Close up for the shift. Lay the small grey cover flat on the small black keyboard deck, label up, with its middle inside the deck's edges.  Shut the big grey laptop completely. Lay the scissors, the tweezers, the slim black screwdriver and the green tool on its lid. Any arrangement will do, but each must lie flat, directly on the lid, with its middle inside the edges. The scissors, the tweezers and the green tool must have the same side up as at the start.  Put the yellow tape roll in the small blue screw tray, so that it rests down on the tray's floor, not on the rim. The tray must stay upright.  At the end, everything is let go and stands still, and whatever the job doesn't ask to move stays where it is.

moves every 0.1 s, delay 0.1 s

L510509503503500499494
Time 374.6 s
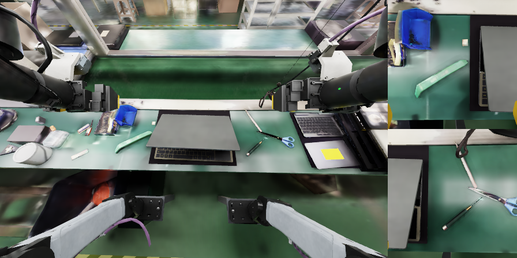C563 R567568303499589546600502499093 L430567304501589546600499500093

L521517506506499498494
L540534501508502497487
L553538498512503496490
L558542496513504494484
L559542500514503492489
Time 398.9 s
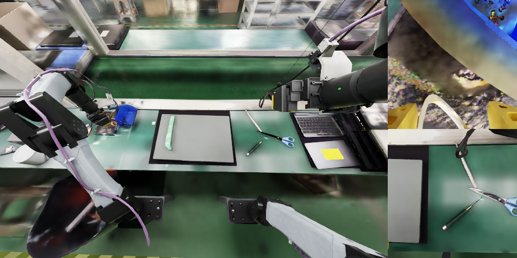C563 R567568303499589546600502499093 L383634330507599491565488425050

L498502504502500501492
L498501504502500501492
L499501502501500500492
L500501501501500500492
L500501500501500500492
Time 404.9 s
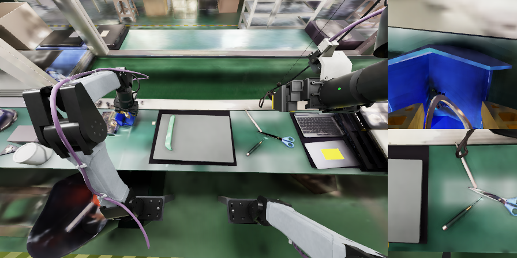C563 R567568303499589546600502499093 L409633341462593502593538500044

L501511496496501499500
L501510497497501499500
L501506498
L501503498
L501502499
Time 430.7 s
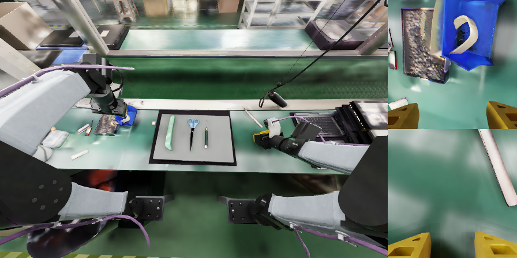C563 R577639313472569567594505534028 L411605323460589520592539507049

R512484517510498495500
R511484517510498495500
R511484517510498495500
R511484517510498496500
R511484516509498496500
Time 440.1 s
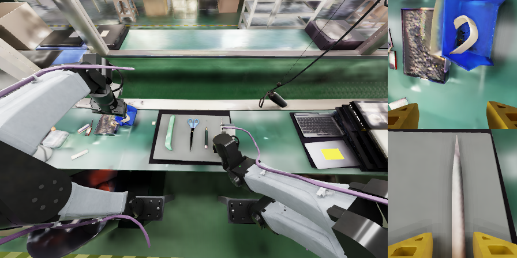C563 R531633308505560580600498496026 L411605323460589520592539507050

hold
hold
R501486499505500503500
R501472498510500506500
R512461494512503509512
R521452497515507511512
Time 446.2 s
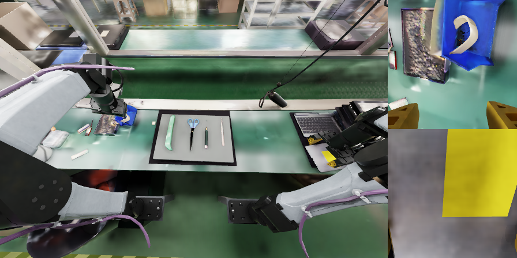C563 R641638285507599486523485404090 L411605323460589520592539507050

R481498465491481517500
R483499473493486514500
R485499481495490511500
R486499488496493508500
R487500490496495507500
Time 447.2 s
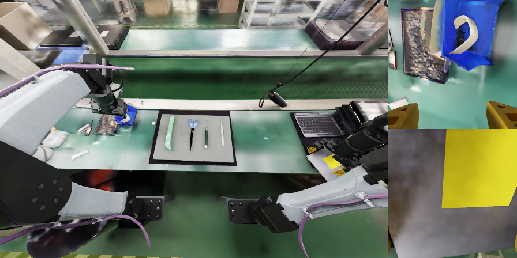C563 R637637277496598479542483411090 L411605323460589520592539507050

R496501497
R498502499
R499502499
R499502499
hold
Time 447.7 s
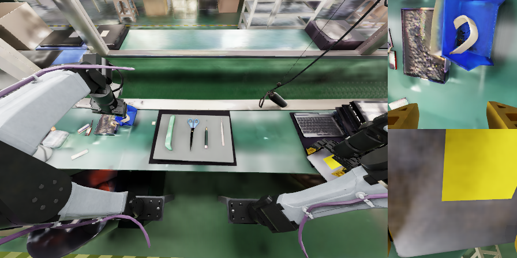C563 R636637276494597477543482412090 L411605323460589520592539507050

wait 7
R499496507501499498500
R497491514502497497500
R495482517504495495500
R495473519505495493500
R498459521510496488500
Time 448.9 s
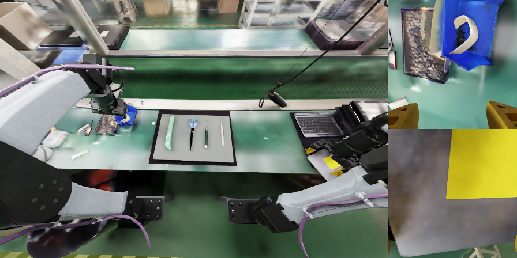C563 R635638276494597477544482412090 L411605323460589520592539507050

R503445523514498484500
R508441521523505479495
R511444520531511477495
R510458509542521477485
R513467501550528477488
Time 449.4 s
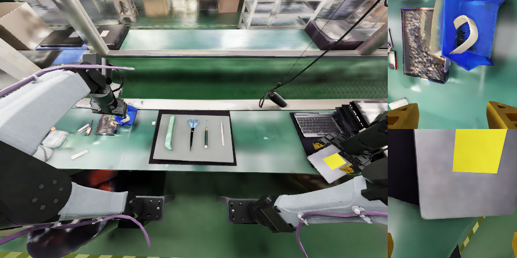C563 R633624278509599492540489409083 L411605323460589520592539507050

R517472496556531477482
R522469501558529475488
R526466509558524472485
R527463511557520471491
R527461511554515471494
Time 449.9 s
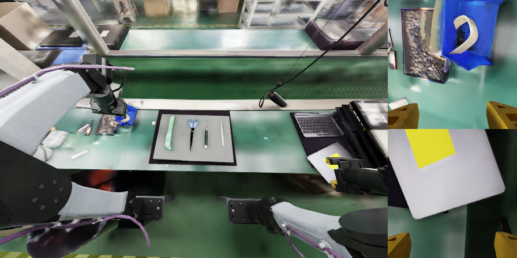C563 R630625265531590531499533406056 L411605323460589520592539507050

R527458509551511471500
R526456508548507472500
R524454506545503473500
R522453504542499474500
R520456503539496476500
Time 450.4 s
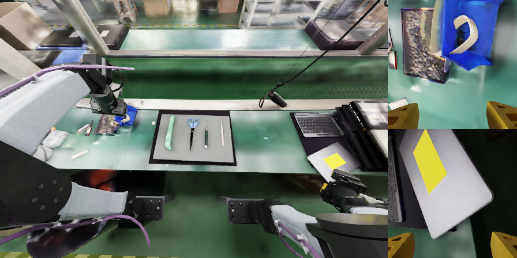C563 R632628259554561558484575436053 L411605323460589520592539507050

R515462501536492479500
R511464500533489480500
R509465498530486480500
R506468497527484479500
R505478493523483481500
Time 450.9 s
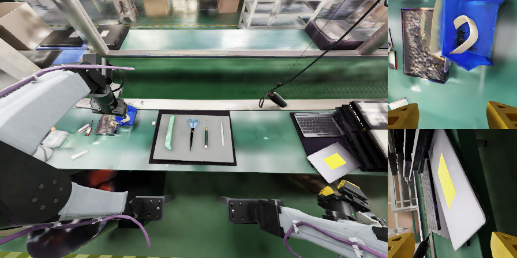C563 R635630254560535572483593469053 L411605323460589520592539507050

R505487490519483482500
R508492489513486484500
R509496490508489486500
R505489497504490486500
R502484502501491486500
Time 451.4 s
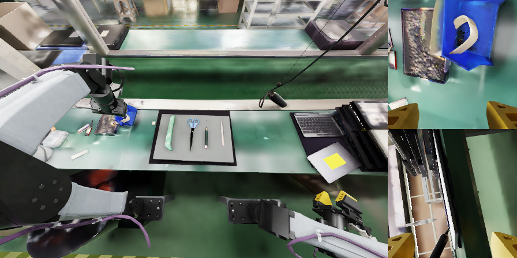C563 R637638247557515581482598494053 L411605323460589520592539507050

R501479504500491486500
R501479504499492487500
R501481504499492488500
R502481504499493488500
R502483503499494489500
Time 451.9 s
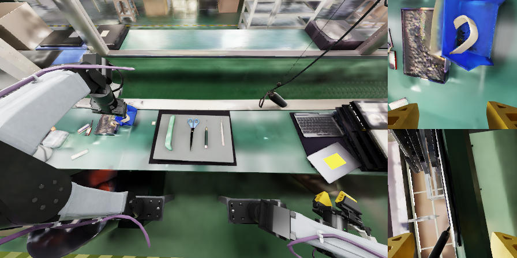C563 R637638247555512583485599496053 L411605323460589520592539507050

R502485502499495490500
R501489502499497493500
R501493502499498496500
R500497501
hold
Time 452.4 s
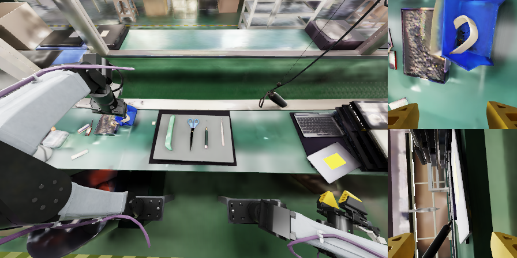C563 R638634248552508585494600495053 L411605323460589520592539507050

hold
hold
hold
hold
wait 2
R505509504500499503500
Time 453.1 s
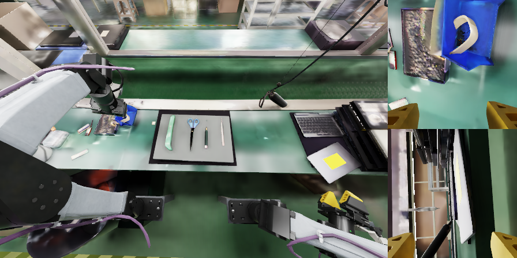C563 R638633248552507585495600494053 L411605323460589520592539507050

R509516509501497505500
R513517514501495504500
R511520519501494504500
R507519521501494504500
R506515521500494503500
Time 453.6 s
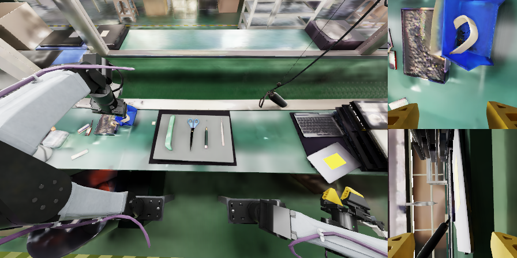C563 R642635252546507589498600493053 L411605323460589520592539507050

R507510520500494502500
R507510520500495501500
R506511520500495501500
R506512520500495501500
R505511513500497502500
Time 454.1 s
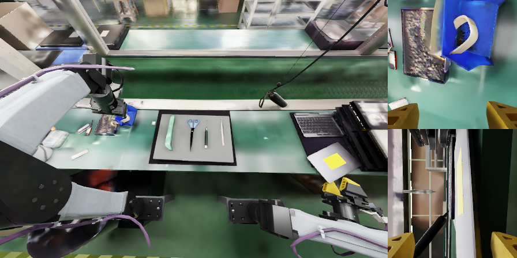C563 R644635260536506593503600492053 L411605323460589520592539507050

R503511507500500503500
R500513502500501505500
R500513501500502505500
R500513501500502505460
R500512501500502504460
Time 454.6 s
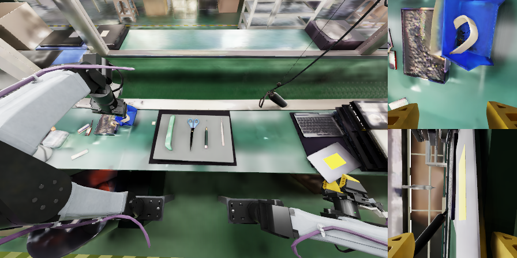C563 R645635262534506594505600492044 L411605323460589520592539507050

R500511501500502504466
R500508501500501503486
R501503501
R500503501
R500503501
R499503501
R500502501
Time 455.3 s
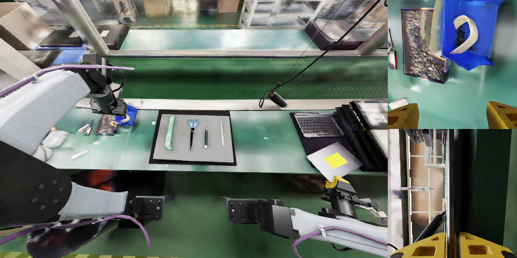C563 R645637262534507594502600492005 L411605323460589520592539507050

R499502501
R499502501
R499502501
R499502501
R499502501
R499502501
hold
R499502501
R499502501
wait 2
R502488500499502497496
R504474499498504494496
R505461508496508492496
R506449516495511490496
R506450529494513489496
R507454536493515489496
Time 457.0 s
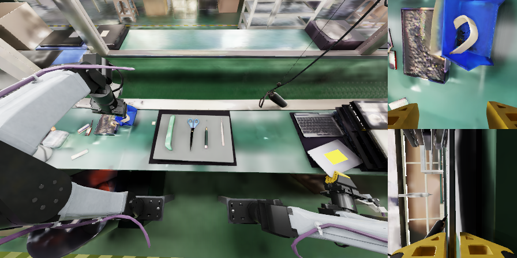C563 R644632268539511591499599488005 L411605323460589520592539507050

R506463540494516490496
R507466540495517490496
R510467538496518488496
R511468538497519489496
R510470540498518490496
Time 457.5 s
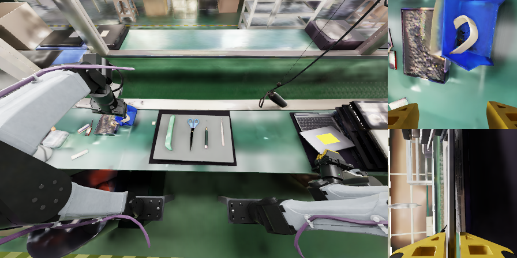C563 R641628290548521585498597477006 L411605323460589520592539507050

R509473540499518491496
R509477538501516492496
R510481536502514493496
R512487525502512494496
R513493516502510496496
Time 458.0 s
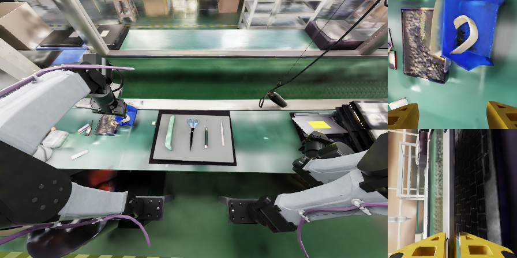C563 R637628309559525577499595470006 L411605323460589520592539507050

R514497505502507497496
R513500499501505499496
R512501495501504499496
R510502494500504500496
R510501494500504500496
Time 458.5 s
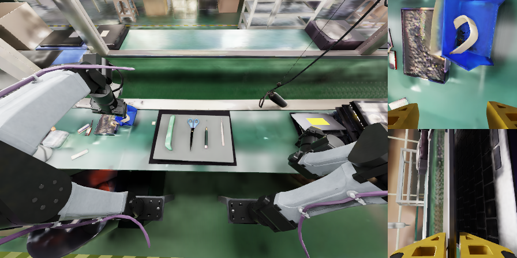C563 R638629314563523574500595470005 L411605323460589520592539507050

R510501493500504501496
R510501493499504501496
R510501493499503500496
R510501493499503500496
R510501493499503500496
R508501494
R506501494
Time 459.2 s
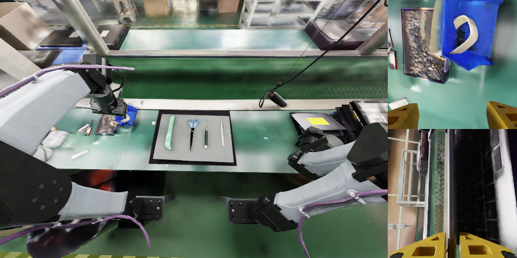C563 R638629314563523574500596471005 L411605323460589520592539507050

R506500494
R506500495
R505499495
R504500496
R502500496
R502500497
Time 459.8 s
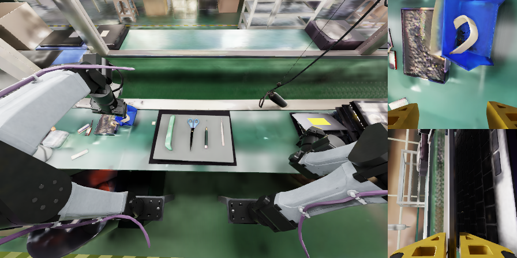C563 R639629314564523574500596470005 L411605323460589520592539507050

R502500497
R502500497
R502500497
R502500497
R501500497
R501500498
R501500498
R501500498
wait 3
R500504497498502501514
R500508496497502502509
R498507499492501502513
R495503502489499501505
R495502504484498500514
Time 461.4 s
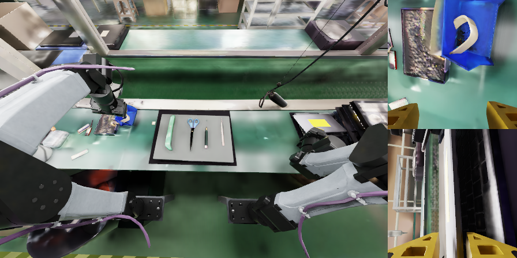C563 R641630311566526570497595468017 L411605323460589520592539507050

R493501507480497500510
R490494515483493499514
R487491519485491499509
R485492521488489499510
R484492522491488499505
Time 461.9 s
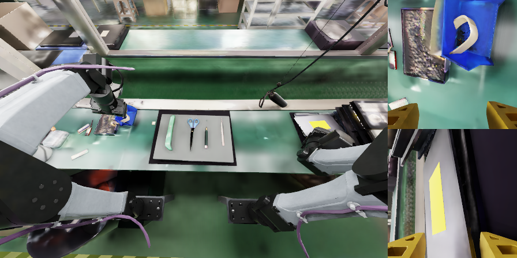C563 R644631307571542557492585448038 L411605323460589520592539507050

R484491524494488499500
R484490524496488499500
R484490524499488499500
R484491524500488499500
R484490525502488499500
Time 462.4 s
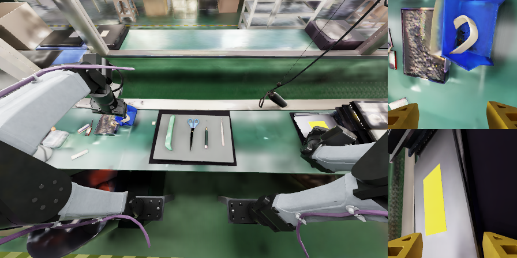C563 R644632307570548553492579440041 L411605323460589520592539507050

R485488525503489498500
R481487520503489498500
R476487515504489499500
R471487510504488499500
R468488507504488499500
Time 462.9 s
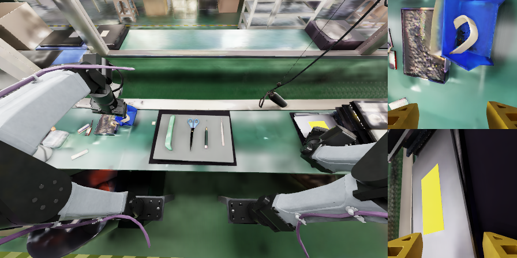C563 R643632306570549552492578438041 L411605323460589520592539507050

R469487507505488499500
R470487508505488498500
R470485508506488498500
R470483508507488497500
R471467508510488494500
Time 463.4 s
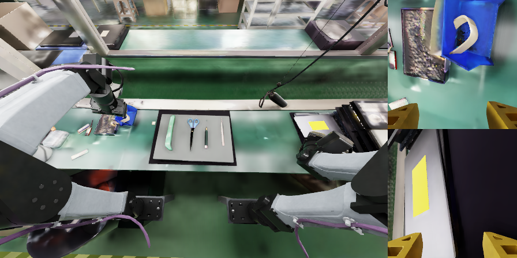C563 R636633300569551551491576436041 L411605323460589520592539507050

R474448509514488489500
R476426510519488484507
R479412511522489479507
R481415513522488479506
R481425513520488480500
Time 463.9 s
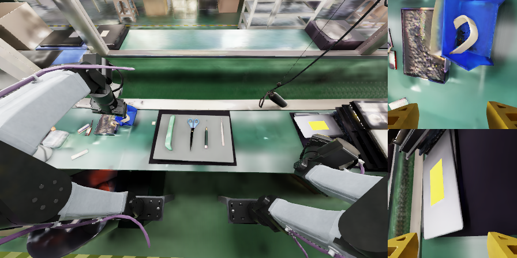C563 R629620293573541554497581442048 L411605323460589520592539507050

R484446516515488485500
R486459520512488489500
R488465522511488490500
R489466522510488490500
R489466522510488490500
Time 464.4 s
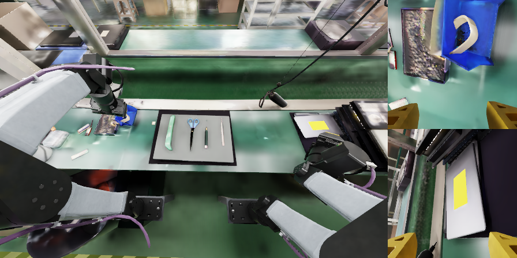C563 R627613291576533556502585447050 L411605323460589520592539507050

R489466523510488490500
R490467521510488491500
R491470520510489492500
R492475517509491493500
R495481513507493495500
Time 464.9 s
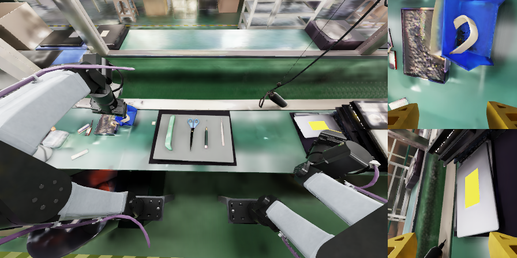C563 R626608293575527560508587451050 L411605323460589520592539507050

R497486509505496496500
R499491504503498497500
R500495502
R501498500
hold
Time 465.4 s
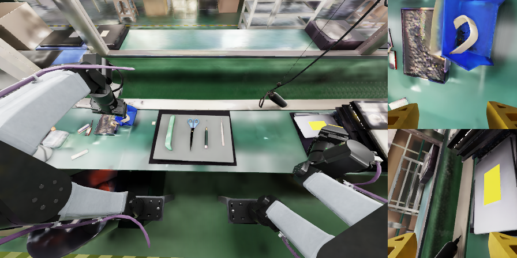C563 R625604296573521566515589456050 L411605323460589520592539507050

R501502499
R501502499
R501502499
R501502499
R501502499
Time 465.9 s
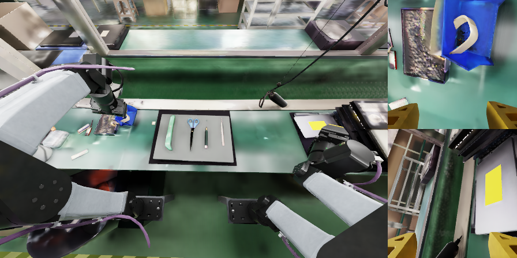C563 R625604296573520566515589456050 L411605323460589520592539507050

R501502499
R501502499
R501502499
R501502499
R501502499
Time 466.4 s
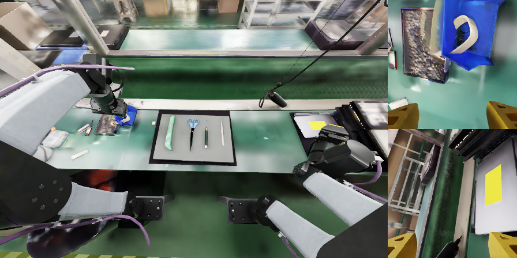C563 R625604296573520566515589456050 L411605323460589520592539507050

R500502500
R500502500
hold
hold
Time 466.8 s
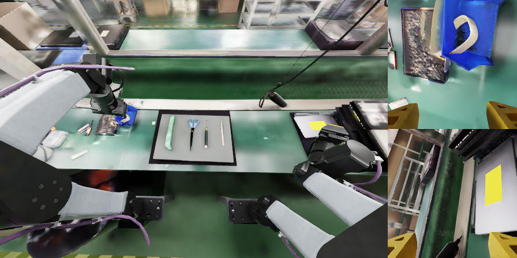C563 R625604296573520566515589456050 L411605323460589520592539507050

done
